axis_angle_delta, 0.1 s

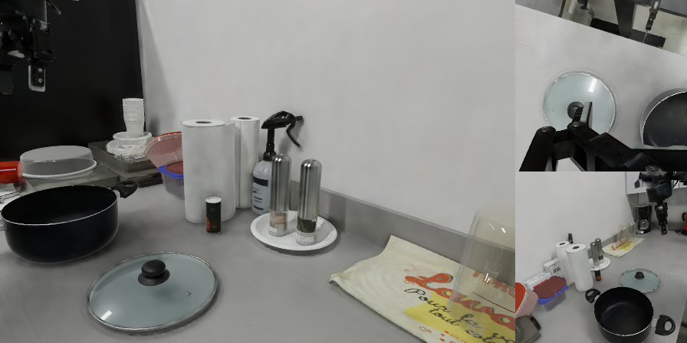R 386 89 381, -17 -17 -97, -28 95 -12, 87. Camera 248 -587 441, 68 67 -30, 71 -71 3

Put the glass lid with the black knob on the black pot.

position: 3.2 -2.8 -3.3; rotation: 0.48 -0.72 0.50 3.0
